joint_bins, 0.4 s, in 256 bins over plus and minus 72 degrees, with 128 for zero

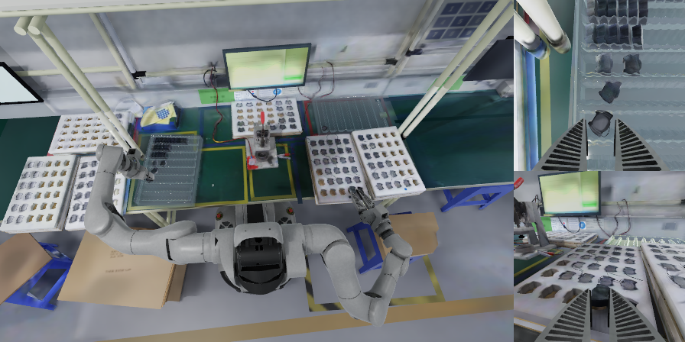R joints -134 -17 47 -94 33 12 58, 302 -510 67, 93 25 -28, 26 -97 0, 25. L joints 47 80 34 -85 -61 79 -21, 474 542 59, 21 -2 -98, -9 -100 0, 41. Camera -167 9 1290, 46 -3 -89, -8 -100 -1

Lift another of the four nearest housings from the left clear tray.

127 126 126 130 129 130 126 42 128 128 128 128 128 128 128 90
